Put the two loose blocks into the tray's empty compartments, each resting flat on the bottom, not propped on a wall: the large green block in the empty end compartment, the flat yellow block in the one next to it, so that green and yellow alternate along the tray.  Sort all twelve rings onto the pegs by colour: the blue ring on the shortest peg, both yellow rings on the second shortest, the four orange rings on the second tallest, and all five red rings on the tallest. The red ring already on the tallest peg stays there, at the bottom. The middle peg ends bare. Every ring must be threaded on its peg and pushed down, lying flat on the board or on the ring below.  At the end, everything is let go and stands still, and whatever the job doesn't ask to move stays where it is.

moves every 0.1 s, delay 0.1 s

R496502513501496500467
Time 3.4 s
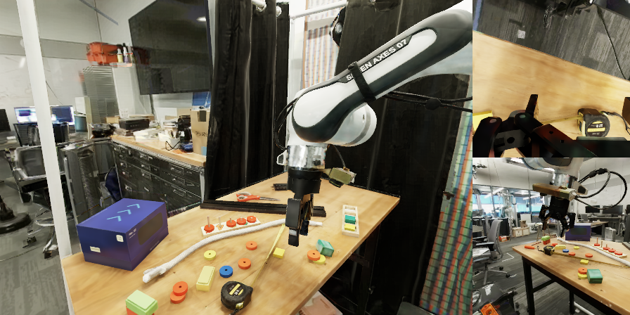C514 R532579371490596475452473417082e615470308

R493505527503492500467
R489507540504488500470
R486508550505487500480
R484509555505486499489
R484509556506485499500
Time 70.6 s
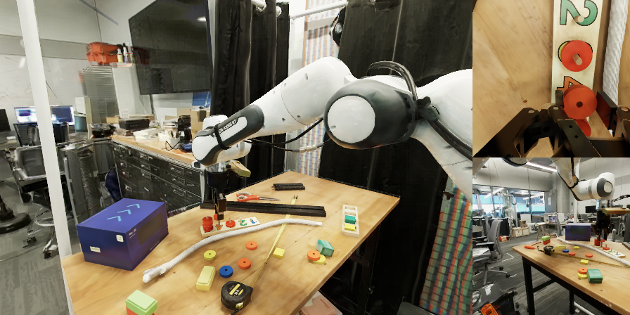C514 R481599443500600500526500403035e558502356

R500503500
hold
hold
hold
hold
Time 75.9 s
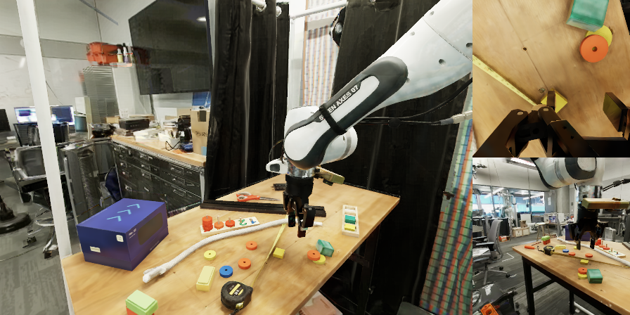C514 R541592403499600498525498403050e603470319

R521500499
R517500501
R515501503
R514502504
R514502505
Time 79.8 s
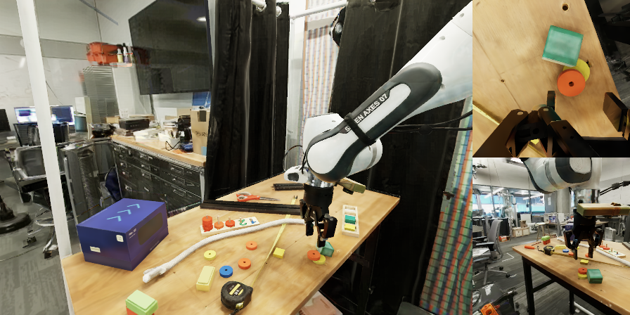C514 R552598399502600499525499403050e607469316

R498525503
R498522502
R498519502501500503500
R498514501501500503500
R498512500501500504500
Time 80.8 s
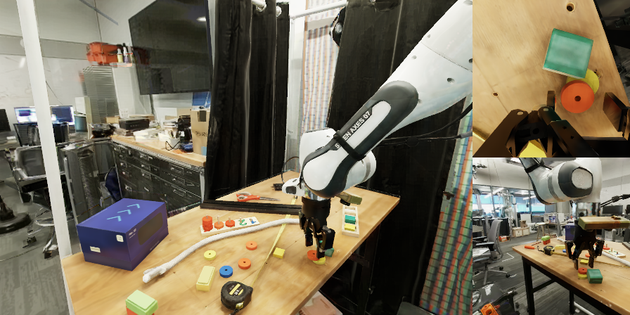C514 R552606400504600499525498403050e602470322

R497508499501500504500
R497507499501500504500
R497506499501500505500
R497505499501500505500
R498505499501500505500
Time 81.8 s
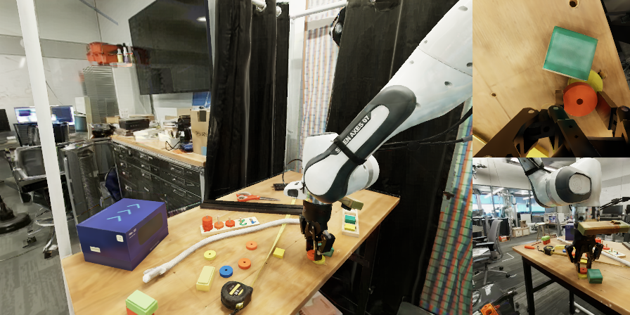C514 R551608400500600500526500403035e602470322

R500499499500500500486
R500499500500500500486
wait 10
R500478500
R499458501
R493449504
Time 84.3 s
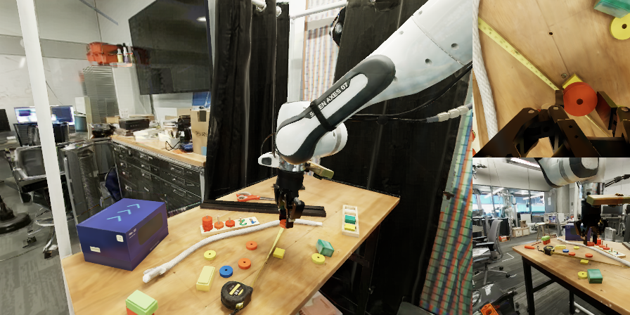C514 R530588412497600503528503404035e597471324

R454506528497502496490
R454506527497502496490
R454506527497502497490
R453506527497502497490
R453506527497502497490
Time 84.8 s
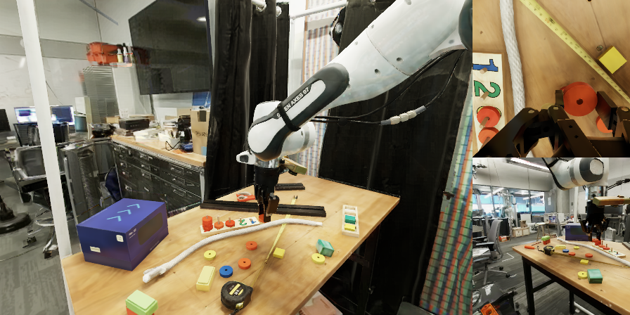C514 R515588421497600503528503404035e585475333

R453506527497502497490
R453507527497503497490
R453507527497503497490
R453508527497502497490
R452508527497502497490
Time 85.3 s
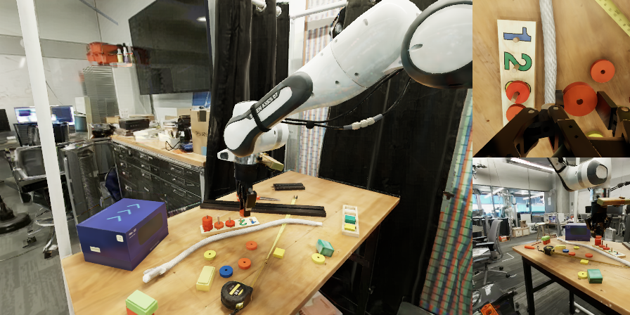C514 R500588430497600502528503404035e575482342

R453508526497502497490
R464508520497502497490
R468510518497503497490
R471511516497503497490
R473510515497503498490
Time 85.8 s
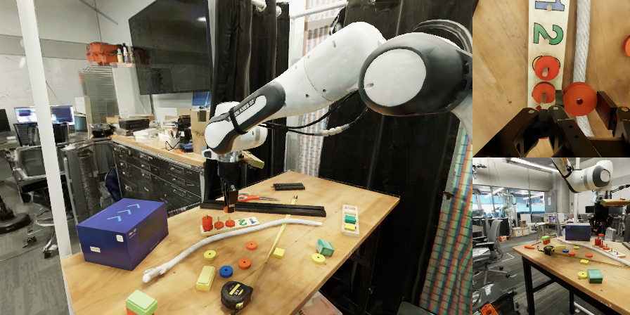C514 R488588437498600502528502404035e566490348

R478510511497502498490
R483513508498502498490
R488516506498502498490
R490517504497503498490
R492517503497503498490
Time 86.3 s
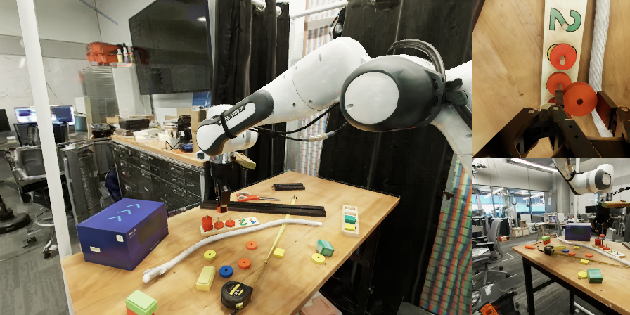C514 R483591440498600502528502404035e562495352

R492516503497503498490
R492515503498503498490
R492515503498502498490
R493513502498502499490
R494511501498502499490
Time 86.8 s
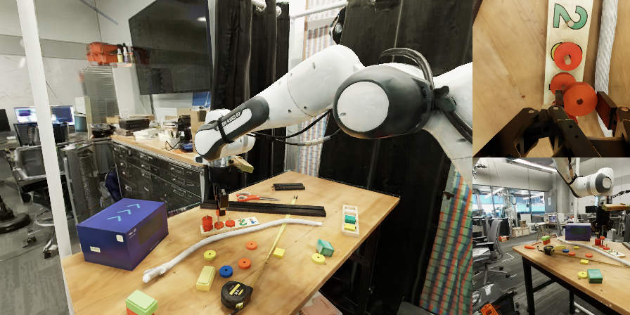C514 R482594441499600502528502404035e560498353

R495509501498502499490
R495507501498503499490
R495507501498503499490
R496507501498502499490
R498505501
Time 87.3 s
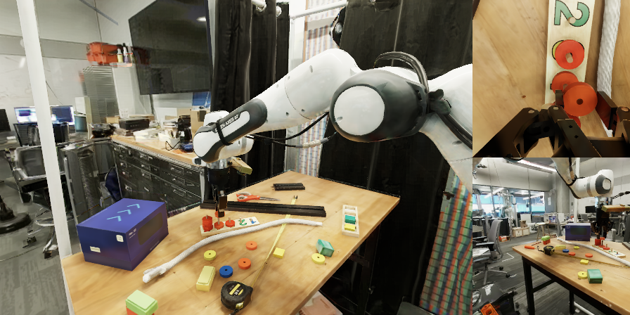C514 R481596441500600501527501404035e559499354

R500502501
hold
R501498500
R501498499
R501499498
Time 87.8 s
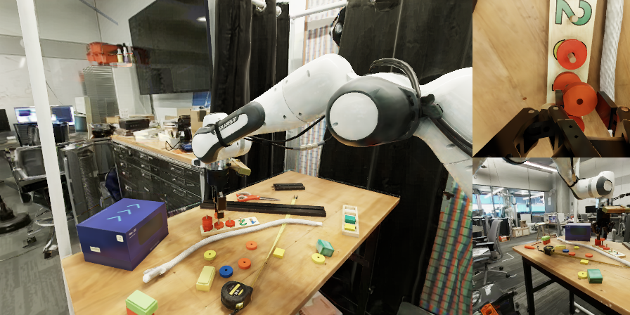C514 R481596442500600500526500403035e559501355

R501500498
R501500498
R502500498
R502500499
R502500499
R500501501
R498502503
R497503505
R497503505
R497503505
R497503505
R497503505
R497502504
R498502503
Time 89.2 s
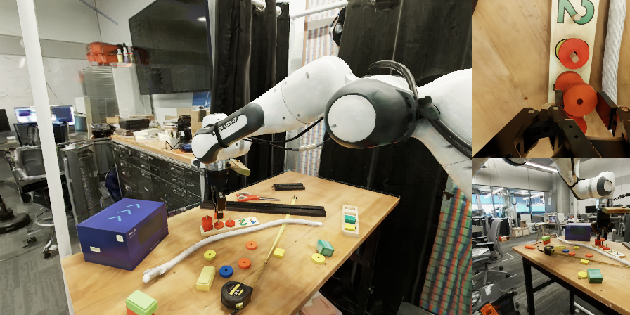C514 R480597443500600500526500403035e558502356

R499501502
hold
R500501500
hold
R500501499
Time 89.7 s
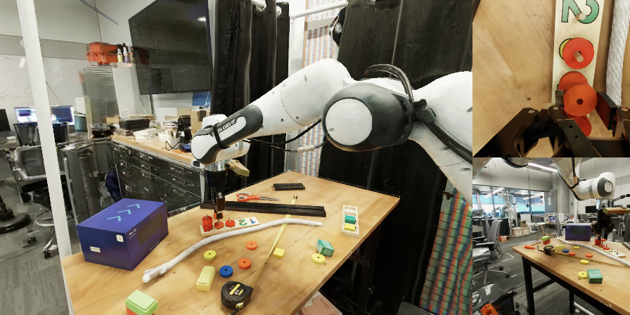C514 R480598444500600500526500403035e558503357

hold
R500501499
R500502500
R500503500
R499504500
R499503500
R499502500
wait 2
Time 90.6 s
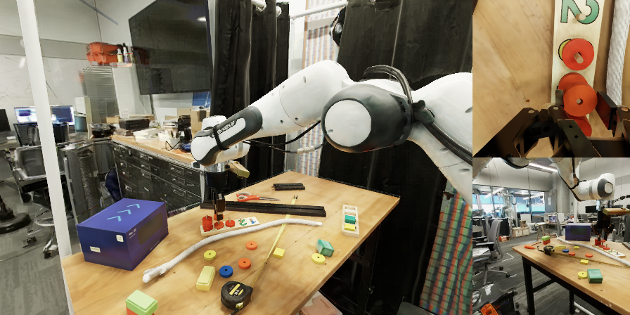C514 R480599443501600499526499403035e557504357

hold
R500506500
R501512500
R501518500
R502521500
R502517500
R502511499
R502505499501500501515
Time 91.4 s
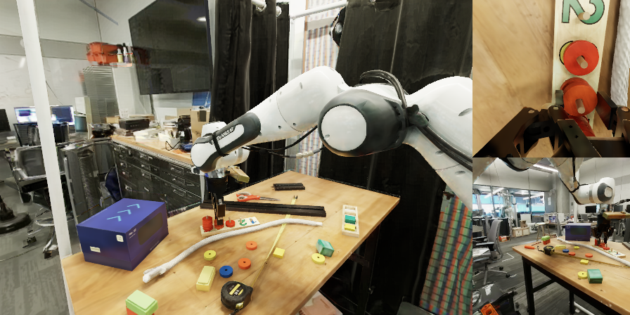C514 R480605443501600499526498403035e556505358

R502501499501500501515
R502501499501500501515
R502501499501500501507
R502501498
R502500498
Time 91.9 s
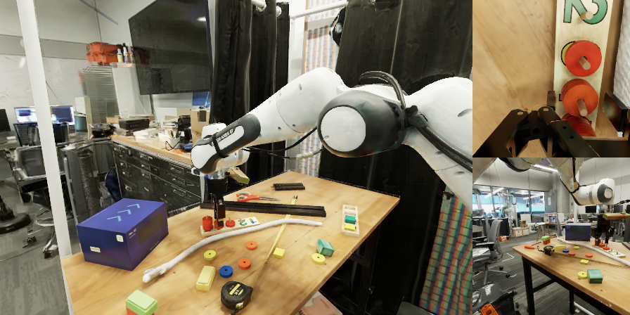C514 R480605444501600500526499403050e556505358

R502499497
R502497497
R502496498
R501497498
hold
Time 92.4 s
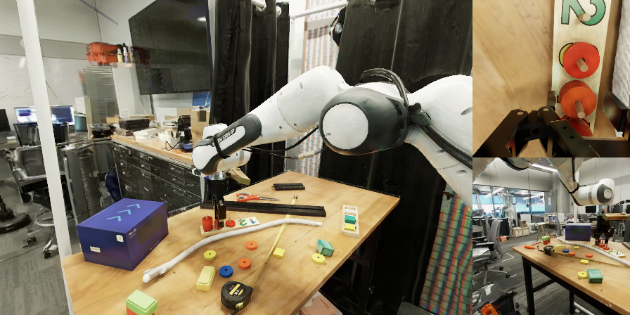C514 R480605443500600500525500403050e557504357

R500497500
R500494501
R500474499
R501456496
R503456484
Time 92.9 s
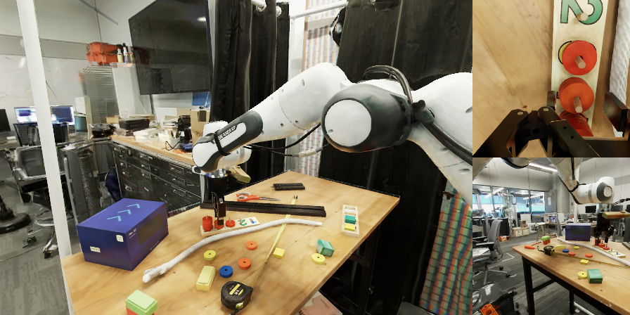C514 R480600443499600501525501403050e558501355

R507463472
R509479459
R512492451499501497500
R514499447499501497500
R514501449501502497500
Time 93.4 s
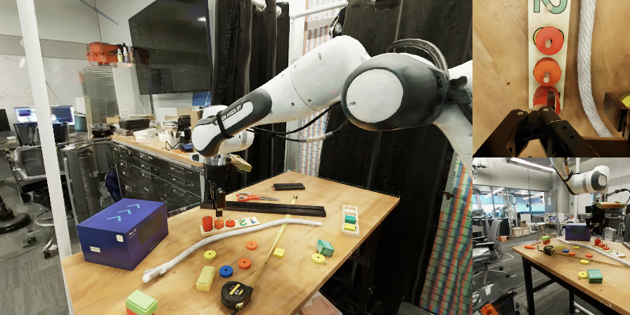C514 R480591430498600499527499404050e563492349

R515501451501502498500
R515499452502502498500
R515498454503502498500
R515498455503502498500
R515498455503502498500
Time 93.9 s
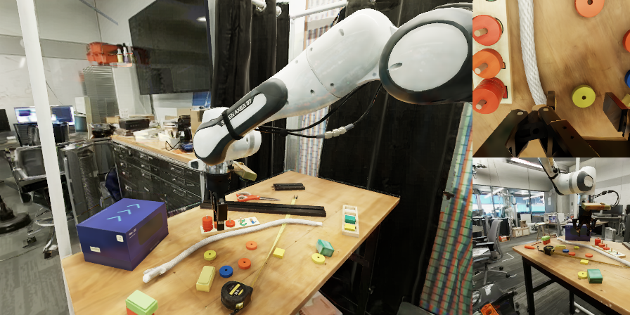C514 R483591411498600497526498403050e569484339

R514498456503501498500
R512498471503501498500
R510501476504501498500
R509505481504502498500
R507507483504502498500
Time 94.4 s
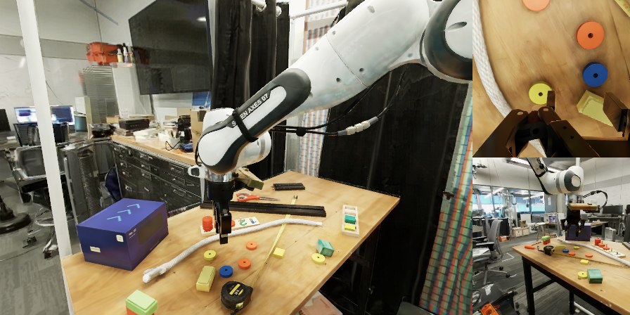C514 R486592397498600497526497403050e575478333

R506509485503502498500
R504509490503501498500
R503508494503501498500
R502507498503501498500
R501505499504501498500
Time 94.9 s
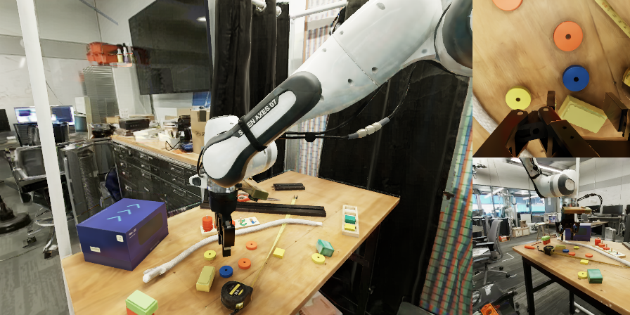C514 R488596390499600497525497403050e576477330

R500505500504501499500
R500504499503501499500
R500504499503501499500
R499502501503501498500
R498500503503501498500
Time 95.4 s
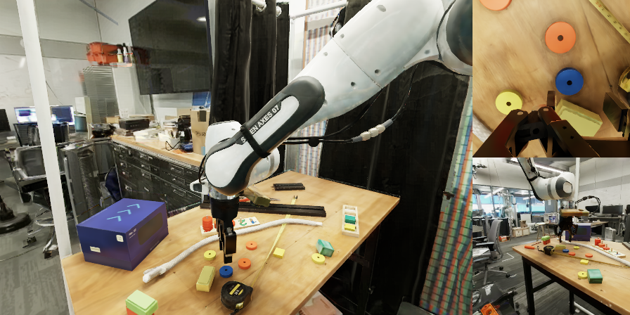C514 R488599388499600497525498403050e576477330

R498498505503501499500
R498498507503501499500
R498498507503501499500
R499498506503501499500
R498498505
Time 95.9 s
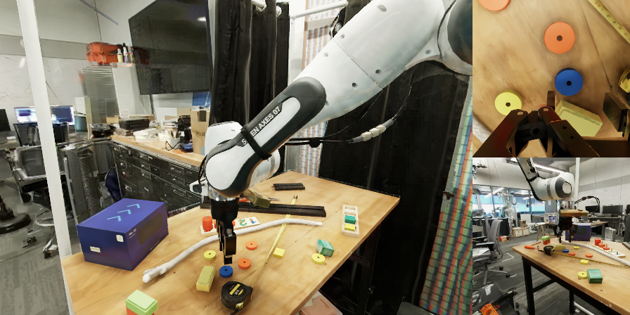C514 R488598388499600499525499403050e576477330

R498499503
R498499503
R499499503
R499499503
R499500502
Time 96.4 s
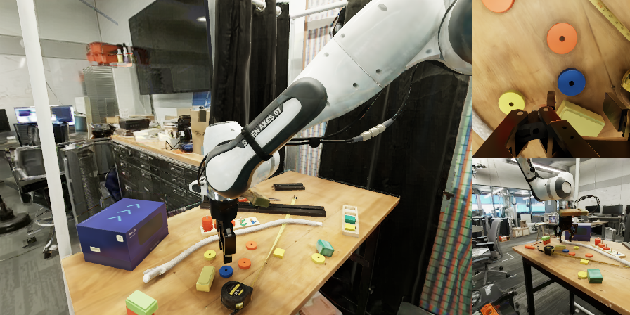C514 R488598389500600500524500403050e576477329

hold
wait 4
R499511500
R499519500
R499525500
R498526500
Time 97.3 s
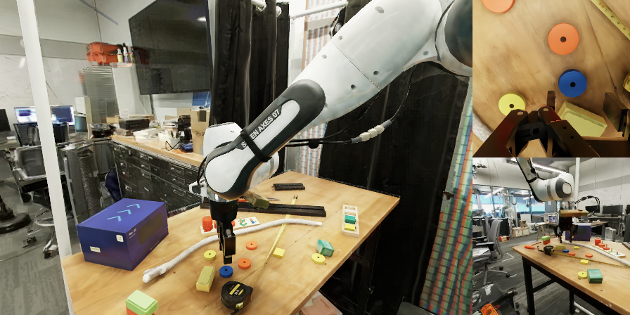C514 R488601389500600500524500403050e575478330

R499523500
R499518499
R499514499
R500510499
R500509498
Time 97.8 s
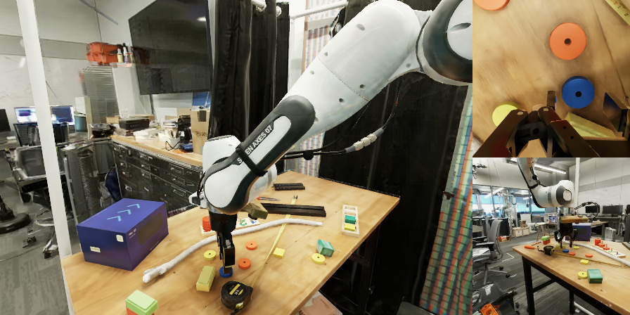C514 R488607389501600500524500403050e572480332

R500510498
R500509498
R501508498
R501507498
R501506497
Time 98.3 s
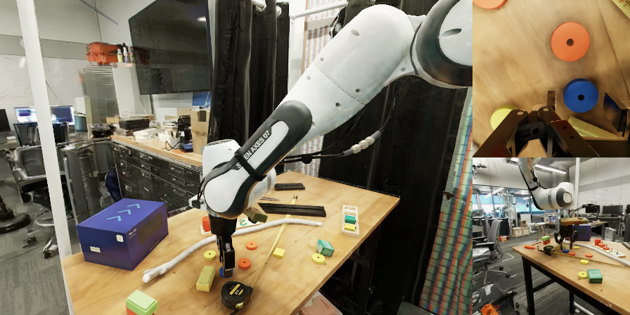C514 R488609390501600500524500403050e570480333

R501505497
R501504497
R501504497
R501503497
R501503497
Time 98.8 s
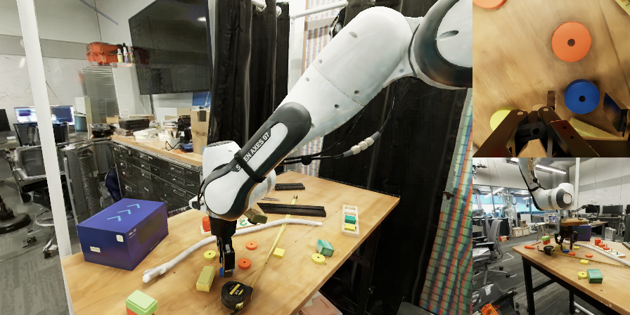C514 R488610390501600501524501403050e570481333

R501502497499500501471
R500501497499500500471
R500500498499500500474
R499499498499500501484
R499499498499500501486
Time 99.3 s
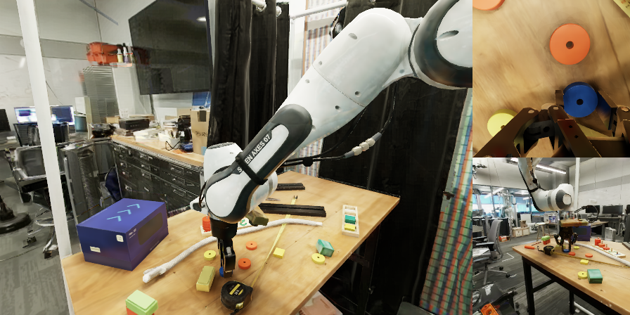C514 R488611389500600501524501403035e570481333

R499499498499500500486
R500499499499500500486
hold
hold
hold
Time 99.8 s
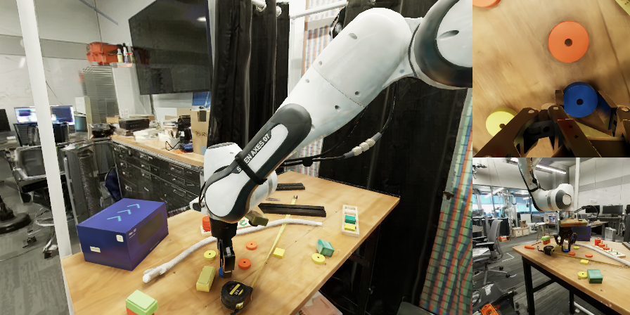C514 R488611389500600500524500403035e571480333

hold
R502478502
R502457503
R505448510
R508445517
R512458526
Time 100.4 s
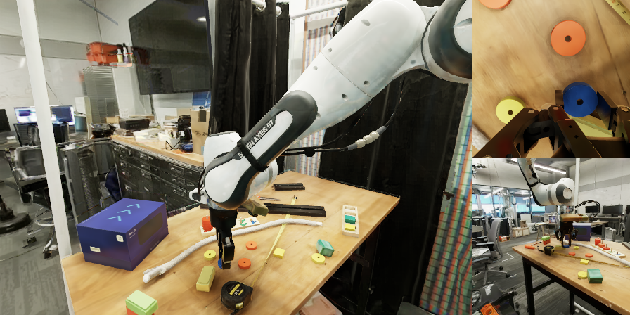C514 R488600391499600500524500403035e574478331

R516472533
R518486540
R518494544
R517498547
R515500548
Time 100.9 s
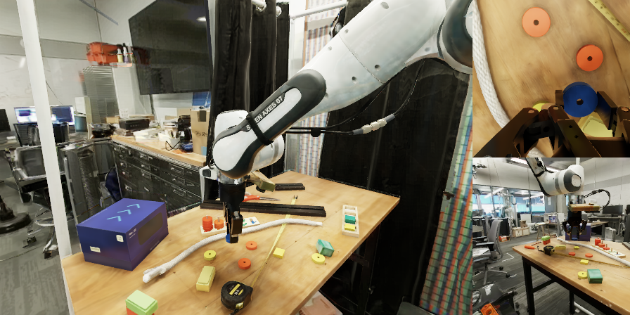C514 R494592404498600500524501403035e578477333

R514502549
R513502549
R512502549
R512502549
R512502549
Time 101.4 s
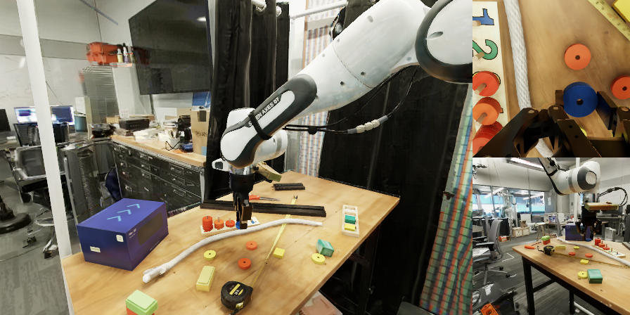C514 R501592420498600501524501403035e577480338

R512502549
R512502550
R512501550
R512502550
R512502549
